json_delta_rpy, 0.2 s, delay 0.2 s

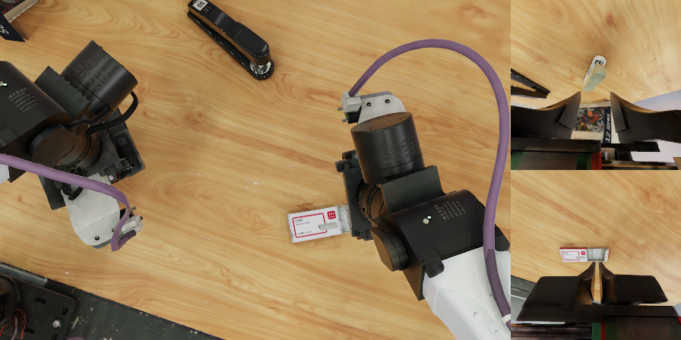R 266 -110 65, 30 16 -94, 48 -88 0, 6. L 241 252 86, 5 5 -100, -70 72 0, 60. Camera 155 -3 759, 16 6 -99, 32 -95 0

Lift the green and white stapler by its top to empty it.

{"right": {"grip": 0.08}, "left": {"position": {"x": -1.3, "y": 0.7, "z": -12.8}}}
